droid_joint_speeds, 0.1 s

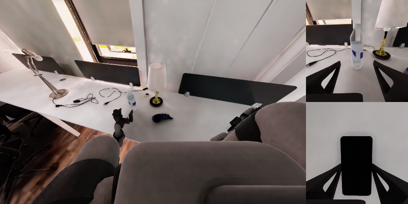R joints -2 4 59 -102 -3 85 -4, 349 -553 43, 19 -31 -93, -85 -53 1, 79. L joints 42 24 15 -125 19 -10 -16, 464 266 116, 99 -16 1, -16 -99 0, 89. Torso joints 640. Base. Camera 60 61 624, 70 0 -72, 0 -100 -1

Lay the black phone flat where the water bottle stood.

[-0.38, -1.03, 0.16, -0.10, -0.30, -0.34, 0.70, 0.57, 0.00, 0.00, 0.00, 0.00, 0.00, 0.00, 0.00, 0.00, 0.000, 0.000, 0.000, 0.00]
